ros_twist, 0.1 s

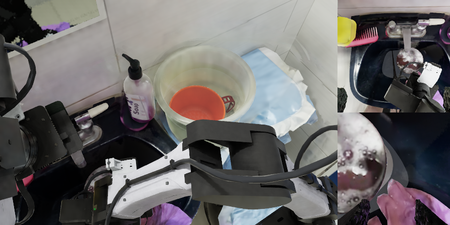R 240 67 69, 33 -24 -91, -40 -91 10, 46. L 275 175 421, 46 1 -89, -1 -100 -2, 94. Camera 26 97 825, 42 -26 -87, -52 -85 0

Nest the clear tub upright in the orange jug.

right_twist: {linear: {x: -0.011, y: 0.005, z: 0.000}, angular: {x: -0.01, y: 0.00, z: 0.04}}
right_gripper: {position: 0.046}
left_twist: {linear: {x: 0.000, y: 0.000, z: 0.000}, angular: {x: 0.00, y: 0.00, z: 0.00}}
left_gripper: {position: 0.094}
